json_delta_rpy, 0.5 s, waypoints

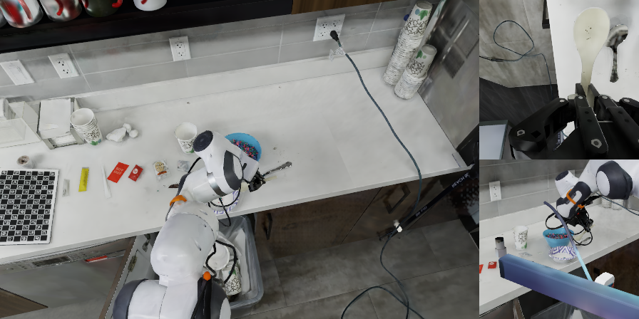R 653 -314 128, 1 -52 -86, 100 -5 4, 11. Camera 88 -129 1206, 52 -10 -85, -19 -98 0

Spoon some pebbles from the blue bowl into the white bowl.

{"arm": {"position": {"x": -8.6, "y": -37.9, "z": -66.8}, "rotation": {"roll": 20.1, "pitch": 1.1, "yaw": -7.9}, "grip": 0.00}}
